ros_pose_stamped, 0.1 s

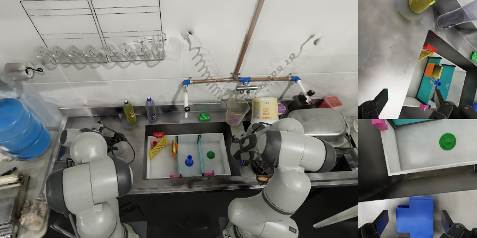R 407 -404 12, -1 1 -100, 99 -12 -1, 88. L 461 313 164, 31 -51 -80, 32 -74 60, 79. Camera -122 16 1250, 56 -3 -83, -5 -100 0
right_pose: {position: {x: 0.4070, y: -0.4039, z: 0.0122}, orientation: {x: -0.748, y: -0.664, z: 0.000, w: 0.005}}
right_gripper: {position: 0.0877}
left_pose: {position: {x: 0.4608, y: 0.3132, z: 0.1642}, orientation: {x: 0.927, y: 0.203, z: 0.101, w: 0.299}}
left_gripper: {position: 0.0795}

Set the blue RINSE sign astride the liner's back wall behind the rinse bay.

right_pose: {position: {x: 0.4075, y: -0.4038, z: 0.0124}, orientation: {x: -0.748, y: -0.664, z: 0.001, w: 0.004}}
right_gripper: {position: 0.0840}
left_pose: {position: {x: 0.4608, y: 0.3132, z: 0.1642}, orientation: {x: 0.927, y: 0.203, z: 0.102, w: 0.299}}
left_gripper: {position: 0.0799}
